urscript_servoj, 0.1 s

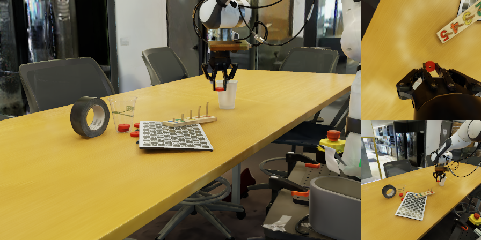R joints -17 20 -14 -112 6 133 20, 533 -318 100, 1 -1 -100, 82 57 0, 37. Camera -34 1153 349, 43 -87 -23, -90 -44 -2
servoj([-0.3031, 0.3475, -0.2492, -1.9525, 0.1010, 2.3269, 0.3560])
rq_move(150)

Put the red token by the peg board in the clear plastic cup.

servoj([-0.2478, 0.2855, -0.2441, -1.9274, 0.0684, 2.2357, 0.4365])
rq_move(255)
